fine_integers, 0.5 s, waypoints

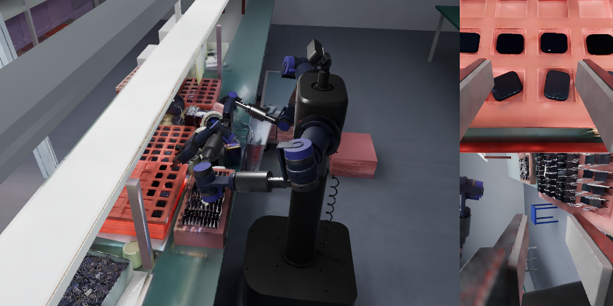R 394 -270 139, 1 96 -26, 0 -26 -96, 23. L 602 -2 122, 68 0 -73, 0 -100 1, 52. Camera 108 1551 1277, 12 -82 -56, -99 -14 0
39395,-27033,13868,-18370,27,-64,2331,60178,-216,12161,29183,73,11471,5205

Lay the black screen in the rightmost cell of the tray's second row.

done
